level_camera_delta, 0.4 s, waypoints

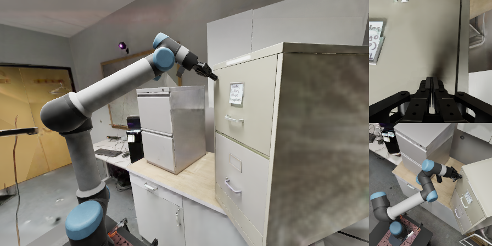R 139 -42 734, 83 56 4, -13 12 98, 1. Camera 669, -1 23 97, 100 6 0

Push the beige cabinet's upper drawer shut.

R506499502500500499499
